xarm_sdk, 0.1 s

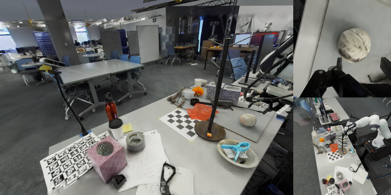R 494 -377 117, 29 5 -96, 92 27 29, 71. Camera 428 477 542, 71 -54 -45, -63 -77 -7
arm.set_servo_cartesian([493.7, -376.8, 117.4, 162.9, 2.1, 106.0])
arm.set_gripper_position(695)

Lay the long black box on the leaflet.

arm.set_servo_cartesian([523.1, -399.7, 113.3, 168.1, 8.0, 119.8])
arm.set_gripper_position(700)
